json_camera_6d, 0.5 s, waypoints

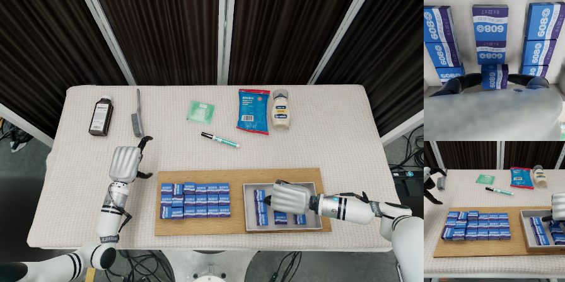R 214 179 828, -1 15 99, -100 0 -1, 32, tips -3 97 119, -14 128 140, -19 78 87, -34 80 74, -52 78 70. L -198 51 831, 56 -9 82, 5 -99 -14, 105, tips 9 67 142, 20 161 140, 24 79 86, 38 78 74, 53 77 64. Camera 873, 0 -40 -92
{"right": {"position": [0.214, 0.179, 0.828], "rotation": [-0.001, 0.988, -0.152, -1.000, -0.003, -0.011], "gripper": 0.032, "thumb": [-0.003, 0.097, 0.119], "index": [-0.014, 0.128, 0.140], "middle": [-0.019, 0.078, 0.087], "ring": [-0.034, 0.080, 0.074], "little": [-0.052, 0.078, 0.070]}, "left": {"position": [-0.198, 0.051, 0.831], "rotation": [-0.825, -0.122, 0.552, 0.052, -0.989, -0.141], "gripper": 0.105, "thumb": [0.009, 0.067, 0.142], "index": [0.020, 0.161, 0.140], "middle": [0.024, 0.079, 0.086], "ring": [0.038, 0.078, 0.074], "little": [0.053, 0.077, 0.064]}}

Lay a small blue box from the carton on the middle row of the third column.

{"right": {"position": [0.102, 0.168, 0.789], "rotation": [-0.010, 0.989, -0.150, -0.996, -0.022, -0.083], "gripper": 0.011, "thumb": [-0.003, 0.097, 0.119], "index": [-0.014, 0.128, 0.140], "middle": [-0.019, 0.078, 0.087], "ring": [-0.034, 0.080, 0.074], "little": [-0.052, 0.078, 0.070]}, "left": {"position": [-0.198, 0.051, 0.831], "rotation": [-0.825, -0.122, 0.552, 0.052, -0.989, -0.141], "gripper": 0.105, "thumb": [0.009, 0.067, 0.142], "index": [0.020, 0.161, 0.140], "middle": [0.024, 0.079, 0.086], "ring": [0.038, 0.078, 0.074], "little": [0.053, 0.077, 0.064]}}
